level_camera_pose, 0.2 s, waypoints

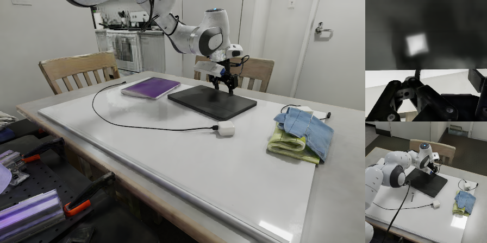R 186 302 868, 21 95 21, -66 -2 75, 78. Camera 312, -1 46 89, 100 1 0
R546575467521595521434498575078

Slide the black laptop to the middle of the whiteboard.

R544576465519597517434500575078
